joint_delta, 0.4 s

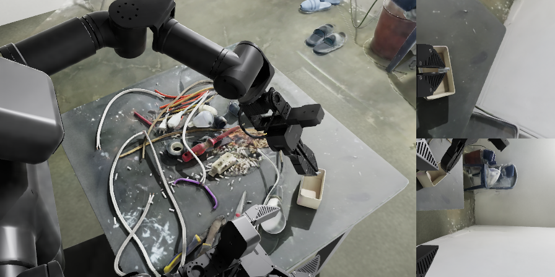R joints 7 -6 -11 -160 -18 73 3, 476 -225 232, 94 16 -29, 16 -99 -2, 108. L joints 81 165 68 -65 97 35 -1, 648 -50 103, 46 -42 -78, -75 -65 -10, 7. Camera 183 -428 897, 26 57 -78, 92 -40 1

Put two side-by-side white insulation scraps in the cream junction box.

L546513545569550519536493
